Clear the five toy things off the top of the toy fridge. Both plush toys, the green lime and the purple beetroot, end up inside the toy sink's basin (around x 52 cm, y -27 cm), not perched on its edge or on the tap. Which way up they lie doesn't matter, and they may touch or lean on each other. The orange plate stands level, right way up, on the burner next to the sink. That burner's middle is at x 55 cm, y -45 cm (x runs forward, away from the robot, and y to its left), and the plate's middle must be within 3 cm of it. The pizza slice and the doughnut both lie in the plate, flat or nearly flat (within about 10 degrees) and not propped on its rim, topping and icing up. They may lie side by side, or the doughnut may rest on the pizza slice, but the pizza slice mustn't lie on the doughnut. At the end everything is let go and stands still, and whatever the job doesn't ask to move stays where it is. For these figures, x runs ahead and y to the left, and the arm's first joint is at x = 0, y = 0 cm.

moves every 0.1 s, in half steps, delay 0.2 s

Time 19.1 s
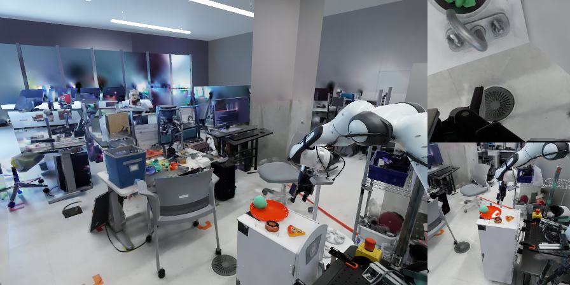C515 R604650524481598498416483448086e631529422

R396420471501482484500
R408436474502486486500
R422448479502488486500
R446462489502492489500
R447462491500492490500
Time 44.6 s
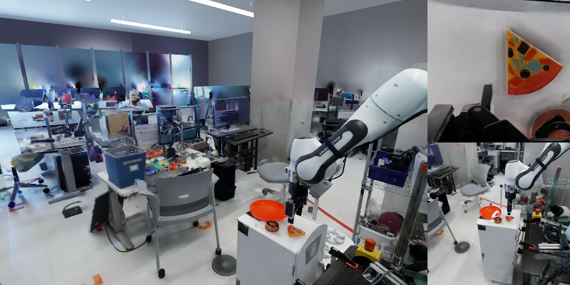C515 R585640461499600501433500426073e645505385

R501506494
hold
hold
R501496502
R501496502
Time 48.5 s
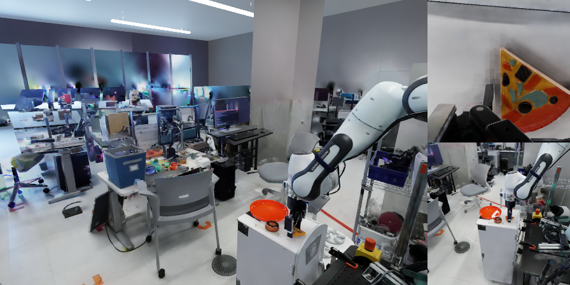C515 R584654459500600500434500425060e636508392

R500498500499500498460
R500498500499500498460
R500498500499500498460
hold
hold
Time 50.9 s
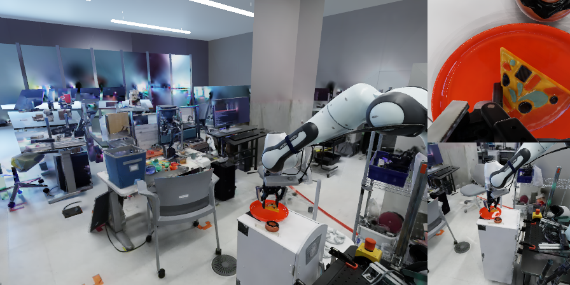C515 R565643490499600500400499493058e623519403

R490536514502516499490
R490526514502512499490
R491524511503508500490
R491524511503508500490
R491526509503508500490
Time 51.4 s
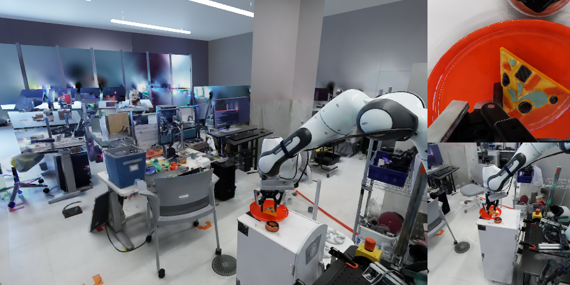C515 R564648490500600498400500499058e620522405

R493530510504508499490
R493526510504506499490
R493520510504506499490
R493514510506506501490
R491510509506504501490
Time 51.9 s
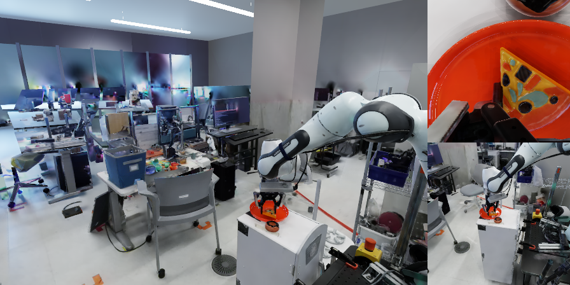C515 R564650490501600498400501501058e619523406

R491510509506504501490
R493510507
R495510506
R498508504
R500506503
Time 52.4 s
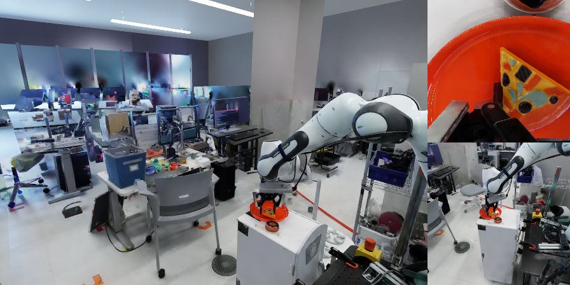C515 R563651491500600500400500502058e618523406

hold
hold
hold
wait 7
R500498497498500501514
R500498497498500501513
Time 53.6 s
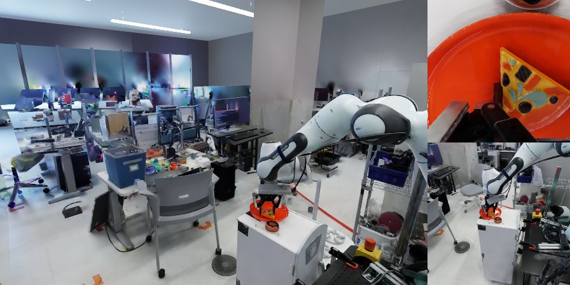C515 R563652492500600501400500503058e617524406

R500498497498500501513
R500498497499500498508
hold
hold
hold
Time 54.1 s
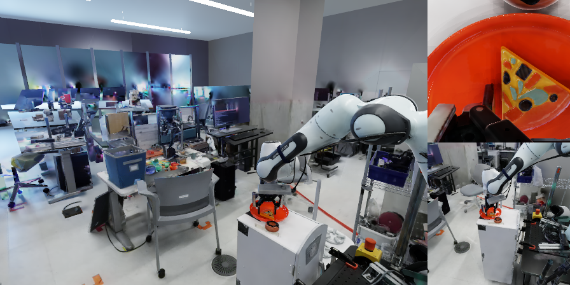C515 R563652492500600500400500503071e617524406

hold
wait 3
R502466499
R502434496
R506412459500508500500
R512402423502516499500
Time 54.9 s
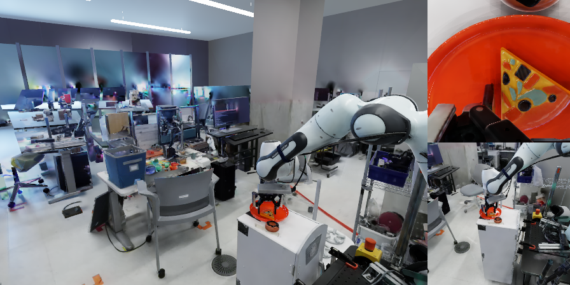C515 R563650491500600499400500503071e619522404

R517426400502520499508
R521456392502520499508
R527480403502516499506
R531494422502514499500
R528498443504512499500
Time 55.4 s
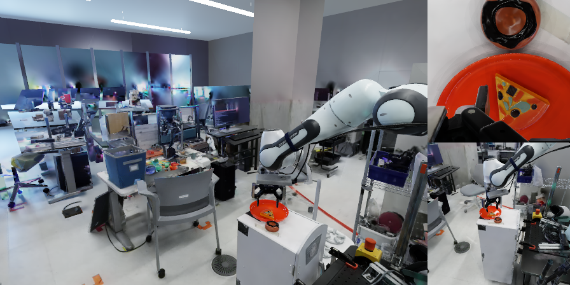C515 R562636476500600498401501514079e625514396

R522500465506508501500
R517508478506506501500
R514514485507504503500
R513520491507504503500
R511522492506504501500
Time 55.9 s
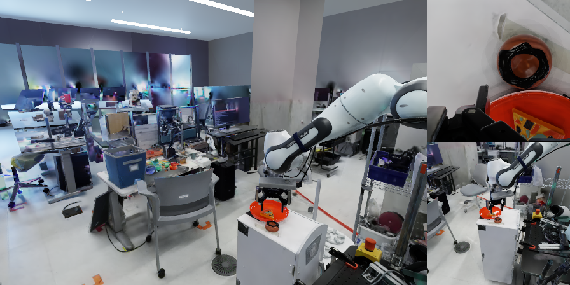C515 R564637469501600497402501519079e629511392

R509520491506504501500
R507520493506502501500
R504518495507502503500
R503514498507502503500
R503512500507502503500
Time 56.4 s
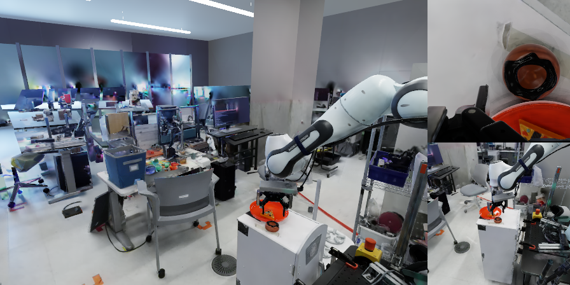C515 R564639467501600497402502520079e629511392

R504508502506502501500
R505506504
R503506505
R503506505
R505506504
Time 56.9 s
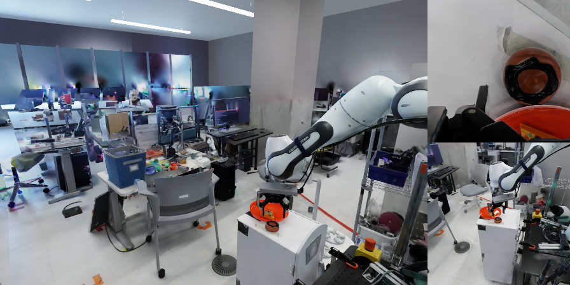C515 R564640467501600498402501521079e629511392

R504504502
R504502502
hold
hold
hold
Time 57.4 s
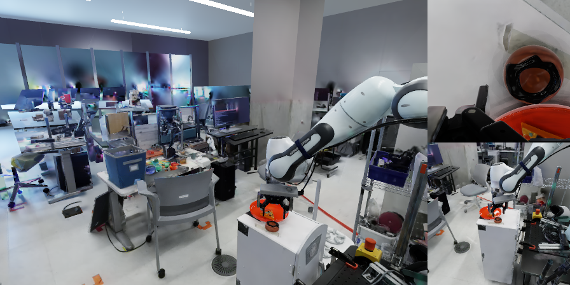C515 R565641468501600500402501521079e629511392

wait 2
R496518498
R494534499
R492544499
R491550501
R491550501
R488546501
R488540501
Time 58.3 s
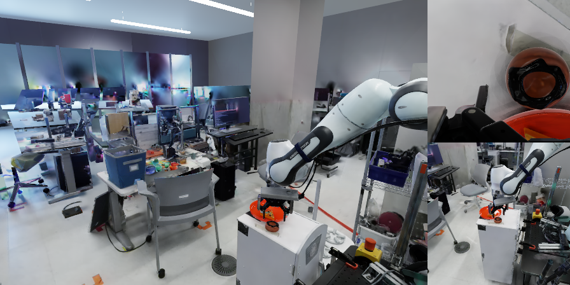C515 R566646468502600501402501521079e627512392

R487536499
R487534499
R487534499
R488532501
R488526501
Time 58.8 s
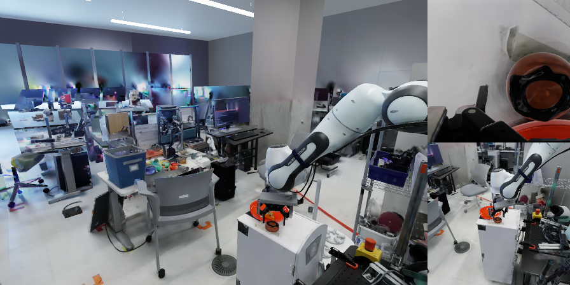C515 R565650468502600502402502521079e624514393

R488520501496500505500
R488516501496500505500
R490514500496500505500
R494512502
R495510503
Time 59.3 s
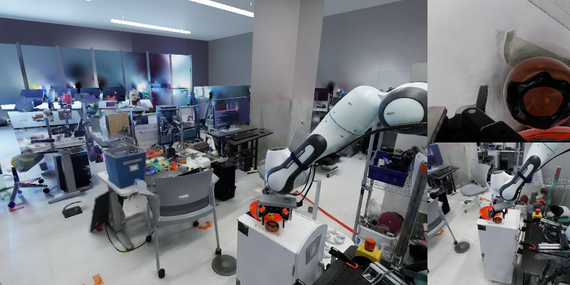C515 R564652467501600501402501522079e623514394

R496506505
R496502505
R495498503
R497496502
hold
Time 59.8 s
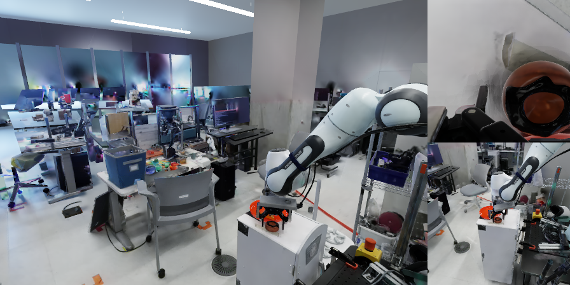C515 R564654467500600500402500521079e622515395

hold
hold
hold
R502500499499500498460
R502500499499500498460
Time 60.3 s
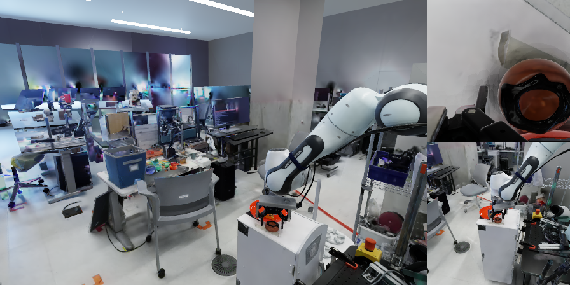C515 R564653468500600500402499521079e622515395

R502500499499500498460
R502500499499500498460
R503500498499500498460
R502500499499500498460
R502500499499500498460
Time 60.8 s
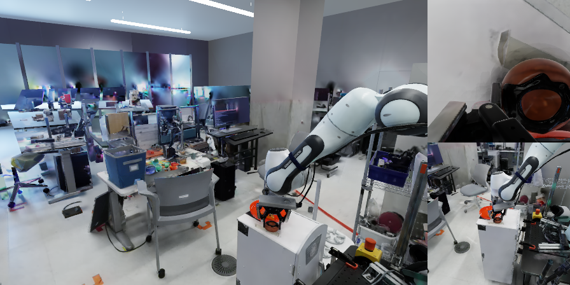C515 R564653468500600500402500521060e622515395

hold
hold
hold
hold
R502466506
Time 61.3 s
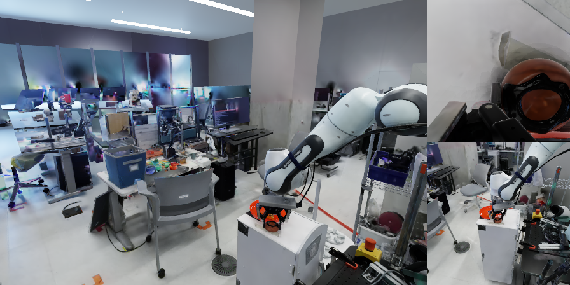C515 R564653467500600499402500521060e623515395

R503432510500502500490
R510404545500506500490
R516384574503510500490
R521406593503512500490
R526440599503512500490
R526472599503510498490
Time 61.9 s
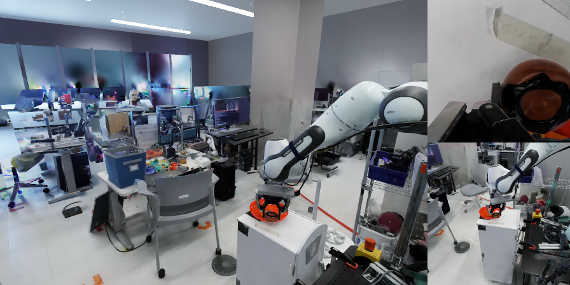C515 R565639478499600499403499526060e625514396

R518494578502506496490
R512506580500506497490
R506508584500508497490
R506506596500508500490
R503504581500506500490
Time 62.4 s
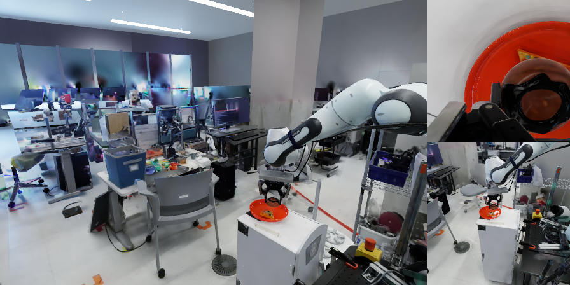C515 R569636491501600500405501531060e624516400

R504520578500506503490
R502532569500508503490
R501540563500508503490
R497544548
R493544532
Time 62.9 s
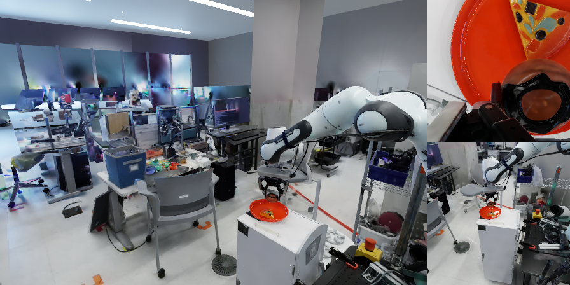C515 R572640504501600500407501536060e620523407

R489538520
R488532514
R486524512
R488514511
R489512513503500505490
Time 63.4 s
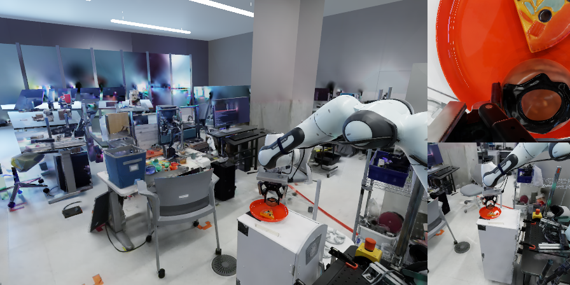C515 R572648507502600498407503537060e617528412

R489512513503502505490
R488516511505502507490
R488518511505502507490
R490514510505500507490
R490510510503500505490
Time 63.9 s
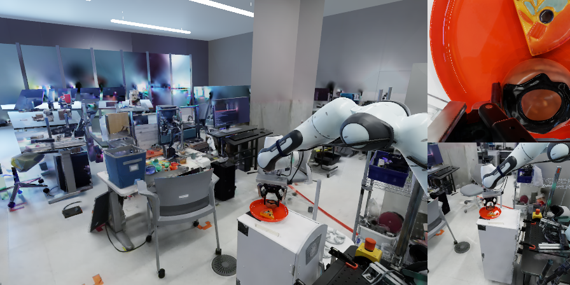C515 R572651507502600498407503537060e616530413

R491504509503500505490
R490500510503500505490
R490498510505500507490
R490498510505500507490
R493498507
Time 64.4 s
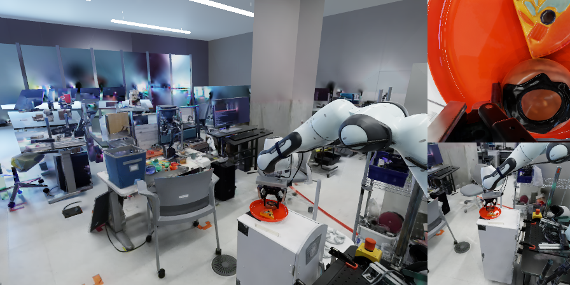C515 R572652508502600498407503537060e616530413

R497500502
hold
hold
R502500496
R502500496
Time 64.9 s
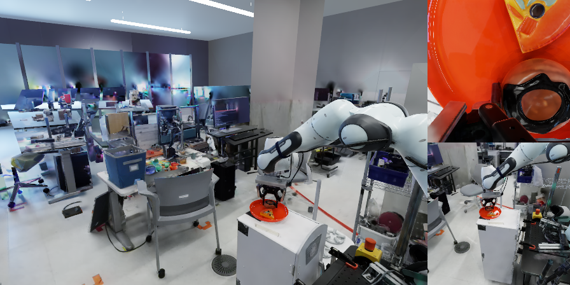C515 R571652509500600500407500537060e616530413

R502500496
R502500496
R502498496
R502498496
R500496497
R500496497
R500496497
R500496497500500500514
R500496497500500500513
R500496497500500500513
R500498497500500500508
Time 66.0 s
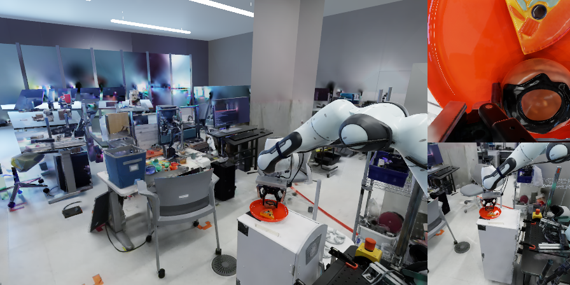C515 R571652509500600500407500537066e616530413

hold
hold
hold
hold
hold
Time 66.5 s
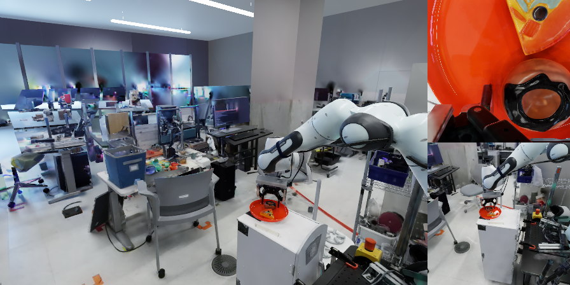C515 R571651508500600500407500537073e617529412

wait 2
R501468502
R501436502501502502500
R523414474507508510487
R549402441511512519487
R568422415512516524474
R575446398511518526484
R576466393510516527485
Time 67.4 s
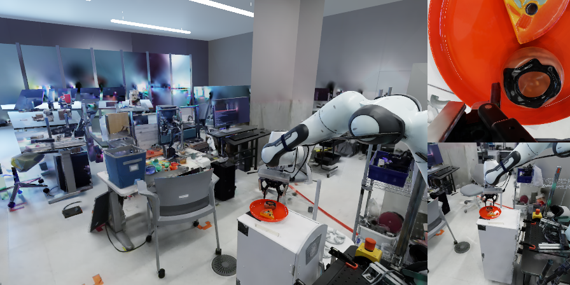C515 R574640507492600506409491540060e623521407

R559482414508512521494
R552490421508510521486
R544494434509510520486
R537496442509510520486
R533496450507508517491
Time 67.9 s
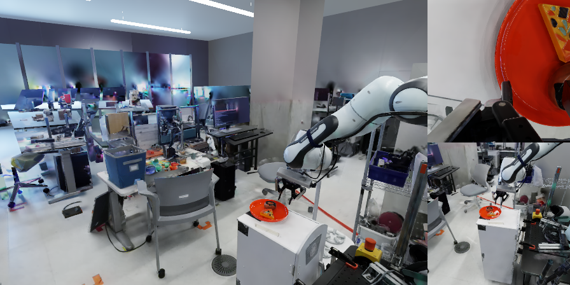C515 R585636491478596514416474547035e638509394

R526492460505506514500
R514498478505504511500
R504504492503502508500
R497510502
R494514509
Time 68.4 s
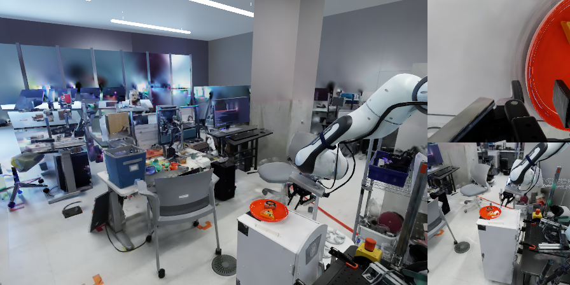C515 R589637484471594517420466549030e643506390

R493516515502502503500
R494520516
R495522518
R497518520
R497512520
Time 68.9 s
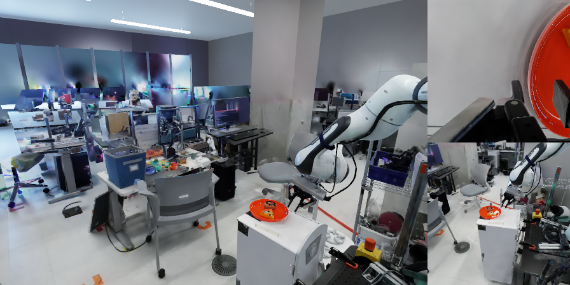C515 R589639483469593518421464550030e643506390

R497506520
R495504521
R495504521
R495504521
R494502519
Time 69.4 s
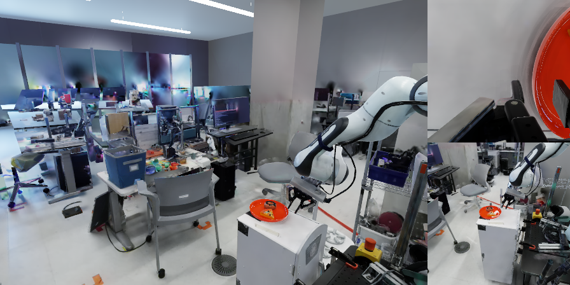C515 R589640483470593518421464550030e641507391

R494502516
R494502512
R496502505
hold
hold
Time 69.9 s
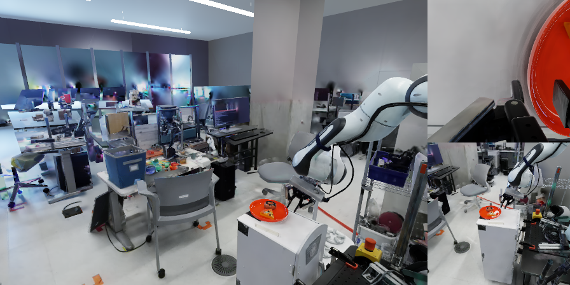C515 R588641485470593519421464550030e640507392

R500498497
R500498497
R500498497
R500498497
R500498497
R500498497
R499498496
R499498496
R496510501
R491524504
R490532507
R488540511
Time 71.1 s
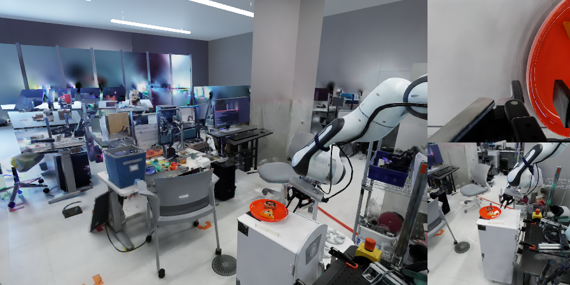C515 R588641485469593519421464550030e639508393

R490540514
R490538517
R493534517
R495526518
R497524517505500497493
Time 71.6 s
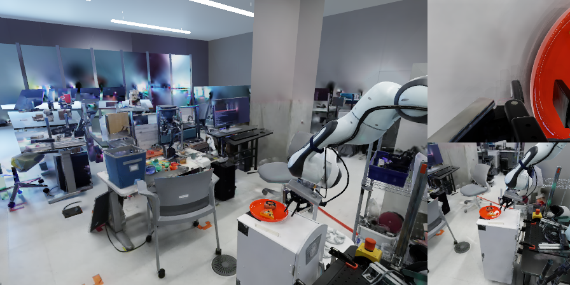C515 R586647485468593517421464550030e636510396

R497522517505502497493
R497524517505502497494
R499520516
R500516514
R500512514
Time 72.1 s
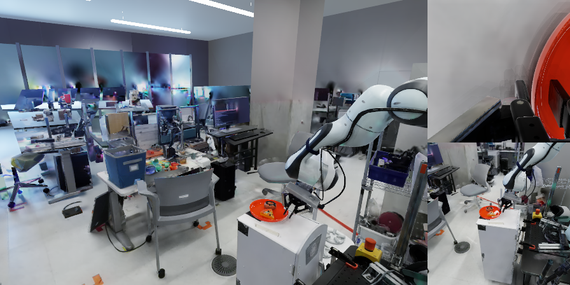C515 R585650486468593517421464550023e634512398

R502508513
R503506510
R502504506
R501502504
hold
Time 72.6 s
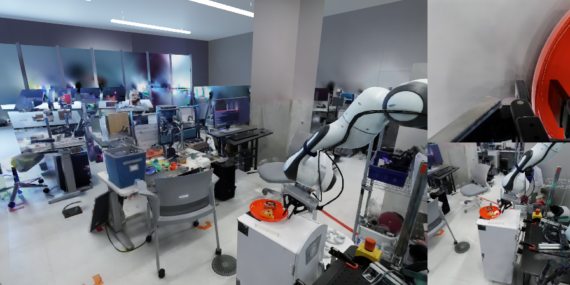C515 R585651488470594519421465549022e632512399

hold
hold
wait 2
R500500497500500500477
R500500497500500500477
R500500497500500500480
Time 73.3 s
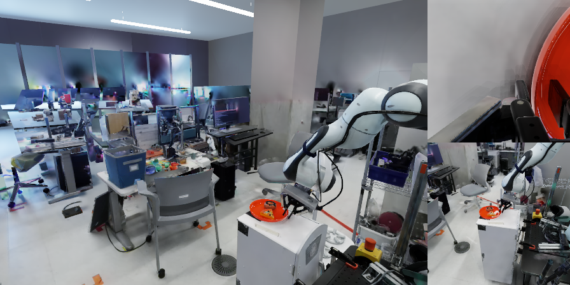C515 R585651488470593519421464549020e632513399

R500500497500500500490
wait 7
R503464498
R504428499
R529392506500504500497
R552364505497506502497
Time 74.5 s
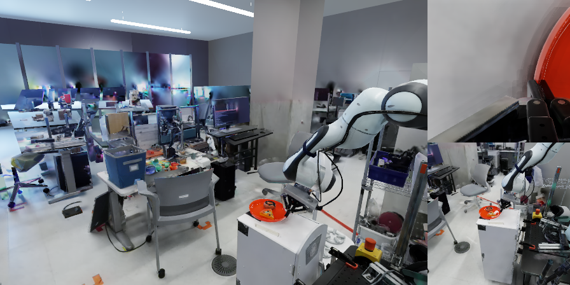C515 R585650489471593520420465549002e634511398

R576384500493508505497
R591414497492508503497
R597446495491508501497
R575472491493506500497
R574482497493506500497
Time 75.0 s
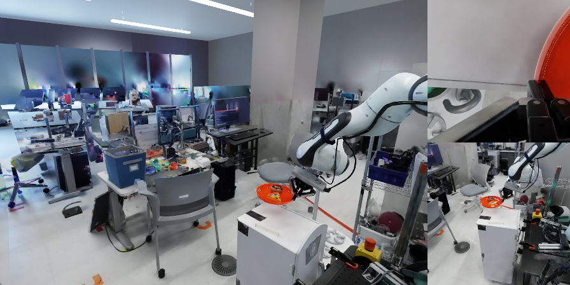C515 R597631494470593522422463551002e645506391

R577484502494506499497
R588482506493504497497
R575482506494502499497
R578480506
R579478508494500499497
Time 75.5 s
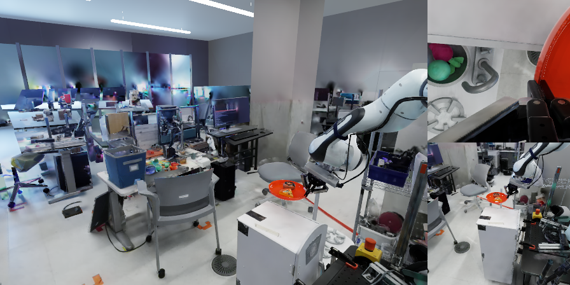C515 R613629498472593523426464557002e651505389

R589478511494502499497
R573480510
R575478513
R578476516497500500497
R587476522
